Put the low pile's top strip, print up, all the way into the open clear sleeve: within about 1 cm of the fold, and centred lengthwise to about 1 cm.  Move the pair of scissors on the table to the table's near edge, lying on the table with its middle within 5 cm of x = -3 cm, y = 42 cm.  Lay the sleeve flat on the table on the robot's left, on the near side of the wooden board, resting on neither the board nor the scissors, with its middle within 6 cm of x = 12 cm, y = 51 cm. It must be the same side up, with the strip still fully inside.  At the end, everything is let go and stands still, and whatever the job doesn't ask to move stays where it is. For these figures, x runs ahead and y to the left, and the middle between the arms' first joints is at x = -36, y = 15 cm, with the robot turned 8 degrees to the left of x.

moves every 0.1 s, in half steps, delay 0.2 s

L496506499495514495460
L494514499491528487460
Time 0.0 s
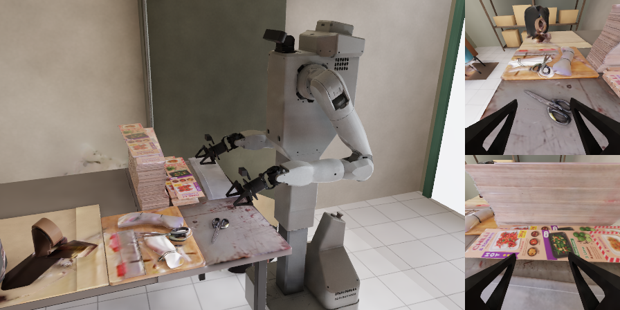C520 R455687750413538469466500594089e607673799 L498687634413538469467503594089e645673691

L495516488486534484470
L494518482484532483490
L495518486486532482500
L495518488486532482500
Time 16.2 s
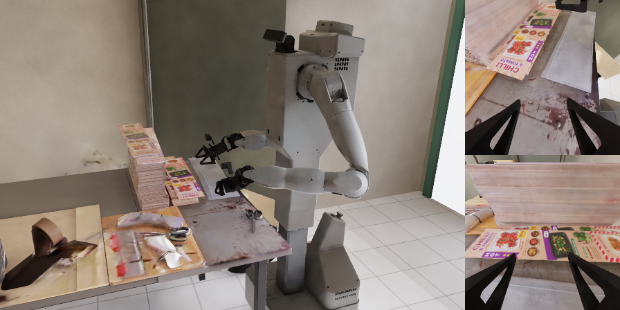C520 R455687750413538469466500594089e607673799 L487699688448559562578504562078e623669633

L491496510506494500500
L488496507506494501500
L489498510506494501500
L494498507
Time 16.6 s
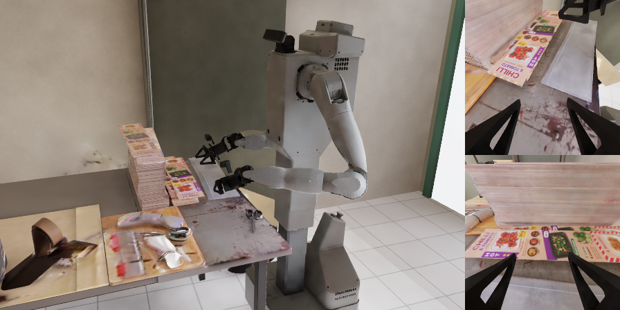C520 R455687750413538469466500594089e607673799 L485698690445556562576502565078e623671637

L497498503
hold
hold
hold
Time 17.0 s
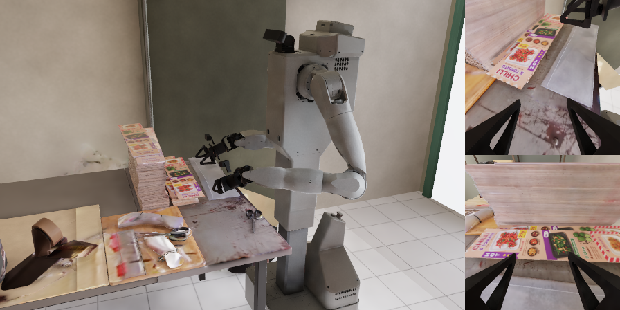C520 R455687750413538469466500594089e607673799 L485698692444554562575501566078e622673640

hold
L494510525499502496500
L491522553496504491500
L488524565496506491500
L482516563498506493500
Re496500517 L479520559496504491500
Re493500521 L482520555496504491500
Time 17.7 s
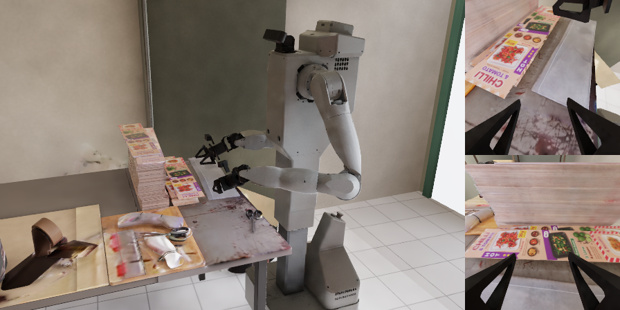C520 R455687750413538469466500594089e606673800 L484703703450559563577497564078e617675643

L484518564498506491500
L484522564496506491500
L483522560496504491500
L489524536
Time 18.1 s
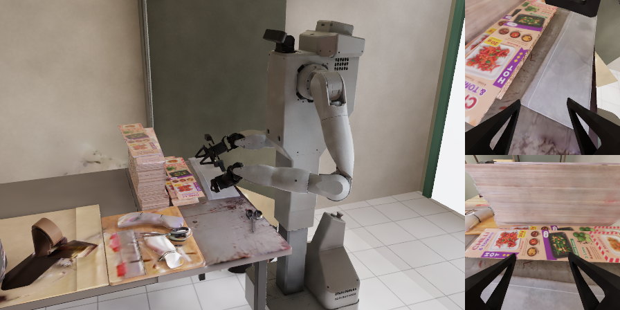C520 R455687750413538469466499594089e606673801 L481709715457565563579493561078e610678648

L492530515
L504536501
L512534501
L531520510
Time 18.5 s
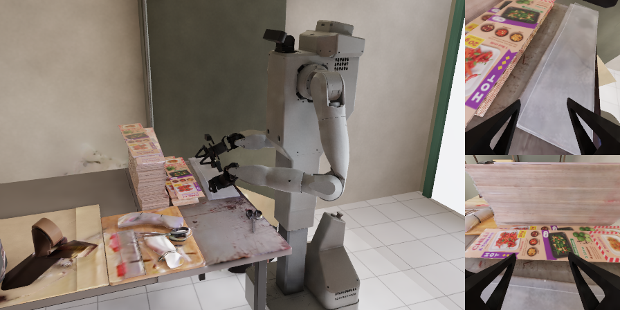C520 R455687750413538469466500594089e606673801 L479714720458566563579492561078e606679652

Re497500512 L544512513
Re497500512 L551504517
L552504515
L531482508
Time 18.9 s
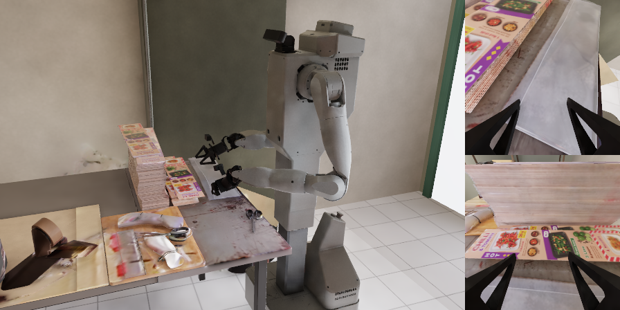C520 R455687750413538469466500594089e606673802 L485716722458565563579492561078e611679653

L512460501
L499446498
L489438493
R473508508501500496500 L488462522497500505500
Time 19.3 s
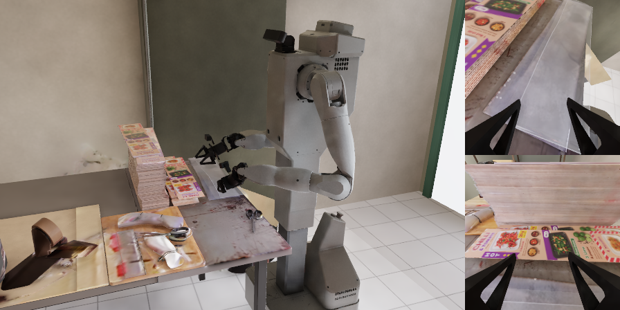C520 R455687750413538469466500594089e604674802 L489709724459566563579491561078e614679653

R447516513502502492500 L491486553496500507500
R430516517504502493500 L495498577498500508500
R427510512504502493500 L497496584500500506500
R429514511502502490500 L493498577498498508500
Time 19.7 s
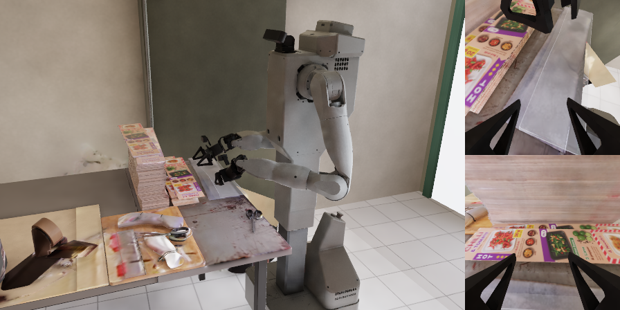C520 R448691752414542471468500595089e598676801 L487705731455565561579496561078e611680656

R431514513502502492500 L492500572498498508500
R428514515504502493500 L492502572499500506500
R456508510e450510504 L497502545e494506532
R452508509501500494500 L493500544499500504500e493504535
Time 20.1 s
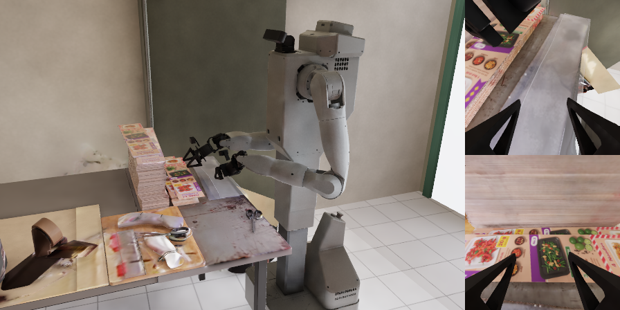C520 R434694755417549473469500595089e584680800 L486705747451564560578501562078e610682666

R471506507e467504502 L494500525e491502510
R483506504e482502499 L499502518e486500488
R474500504500500498500 L501500529500502502500
R478506505e477502500 L490504508e485500492
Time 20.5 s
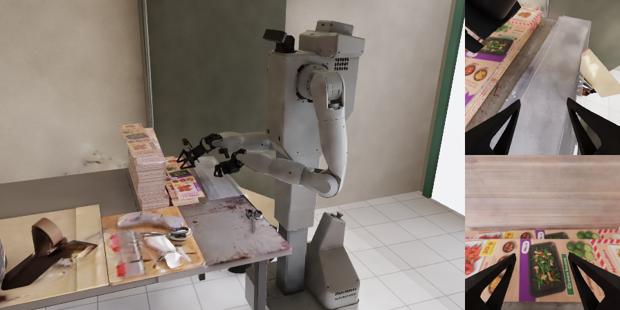C520 R429695756418551474469500595089e577681800 L486705754451563561579502562078e608683670

R485502502e484502500 L495504503e484498482
R477504500 L494504523
R482508499e482502498 L493508513e481500495
R475514500 L490510522
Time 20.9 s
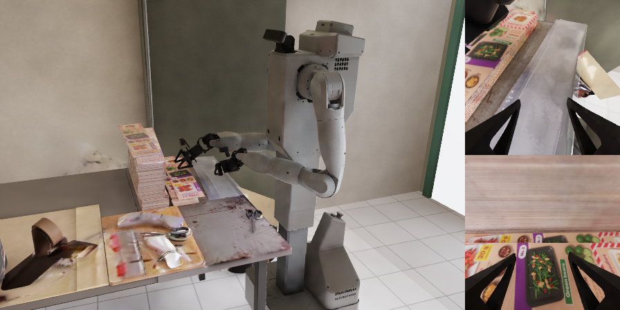C520 R426697757419552474469500595089e573682800 L485705756450562560578504562078e605683669

R482504498e482502499 L495504519e482500499
R478508498500500498500 L492504525
R486506498 L494502515
R490500498e489500501 L495502505e489500495
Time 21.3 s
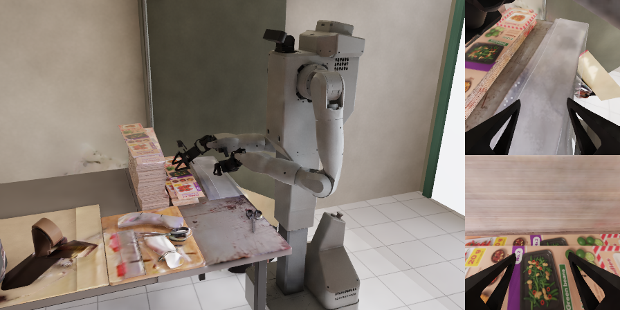C520 R422699757419553474469500595089e570682799 L483707760450563559578504562078e602683669

R491504496 L495502513
R492506498e491500502 L496504509e484498490
R488508497 L496508509
R492504498e488498514 L498502508e494500500
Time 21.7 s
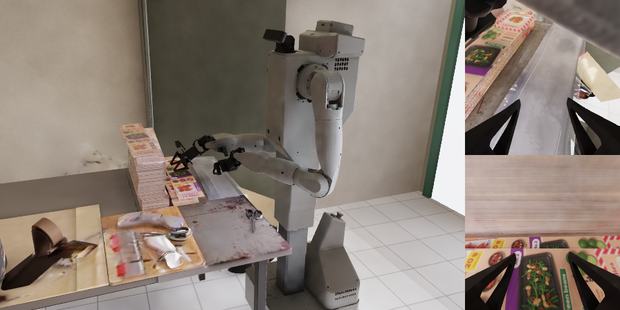C520 R420700757420553474469500595089e568682800 L482708762449563559578504563078e600683670

R497502497e487496528 Le498500501
R498498501e488494538 Le500500500
R493502502 L498502508
R493502502e488496524 L498502508e497500505
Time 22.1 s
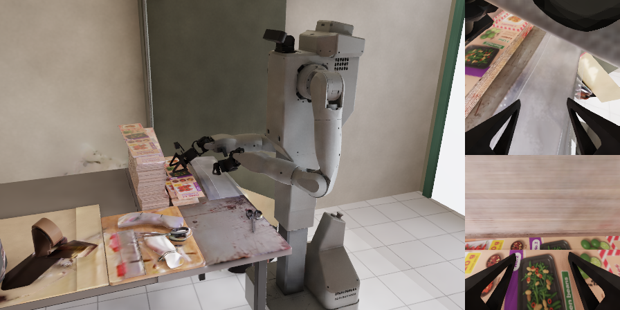C520 R419701756420553474469501595089e566682803 L482708763449563559578504562078e599683670

Re487494528 L499500506e499500504
Re493496521 Le492498490
R493502504 L497502505
R493500502e490496516 L499502504e493500496
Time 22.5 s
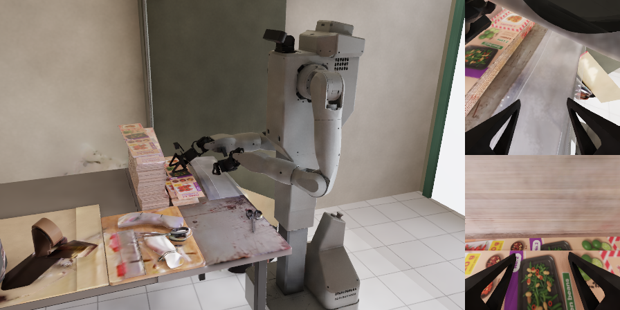C520 R419702755420553473469501595089e564681807 L481708764449563559578504563078e598683670

R492504500 L497504503
R494502499e486494523 L499504504e499500504
R496500501e484492529 L499502504e499500504
R494502499 L498500508
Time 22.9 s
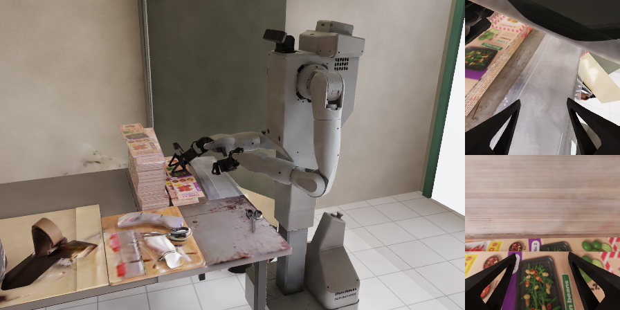C520 R418702756419553474470501595089e562680810 L481709765449563559578504563078e597683670

R493500502e486492523 L499502506e497500503
R495498503e485490527 L501502504e500500502
R500500498e491494520 Le492498490
R493502504 L498502508
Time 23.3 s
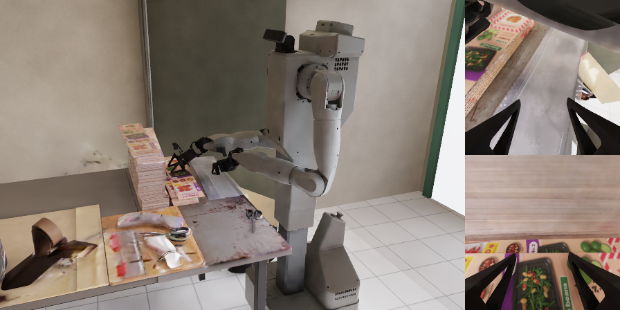C520 R418703755420553473469501595089e560679814 L481709766449563559578504563078e597683671

R493500502e488494514 L499502506e492500498
R492502498 L495506503
R497502497 L498504501
R496500501
